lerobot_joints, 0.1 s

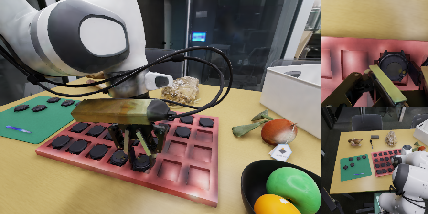R joints -17 -5 -4 -151 -18 144 -17, 382 -172 37, -8 -14 -99, -18 98 -13, 46. Camera 156 -345 330, 78 41 -47, 46 -89 -2
{"j1.pos": -16.9, "j2.pos": -4.8, "j3.pos": -4.4, "j4.pos": -150.8, "j5.pos": -18.4, "j6.pos": 144.4, "j7.pos": -16.5, "grip.pos": 55}

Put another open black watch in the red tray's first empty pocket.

{"j1.pos": -16.7, "j2.pos": -3.1, "j3.pos": -4.1, "j4.pos": -150.0, "j5.pos": -18.9, "j6.pos": 145.2, "j7.pos": -15.0, "grip.pos": 7}
